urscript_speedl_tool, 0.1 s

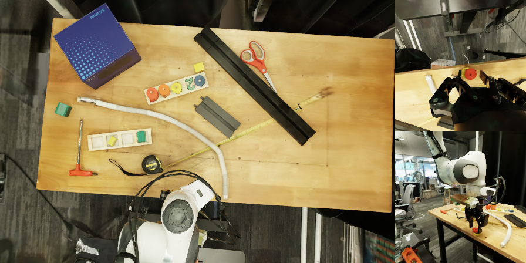R -41 998 -145, 0 100 -3, -98 0 21, 54. Camera 1023, 0 100 7, 100 0 0

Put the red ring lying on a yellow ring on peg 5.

speedl(in_tool([0.005, 0.000, 0.003, -0.05, -0.01, 0.04]), a=5)
rq_move(91)
